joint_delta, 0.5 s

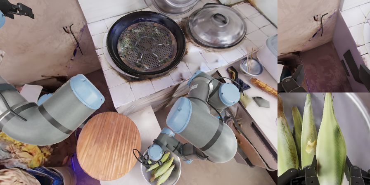R joints 49 -141 -123 -3 99 19, -306 -93 108, -14 -9 -99, 85 50 -17, 43. L joints -46 -53 -111 -84 70 41, 373 525 748, 50 0 -87, -3 -100 -2, 88. Camera -230 20 1221, 36 -2 -93, -7 -100 0

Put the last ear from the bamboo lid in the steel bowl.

R500481507513500500459
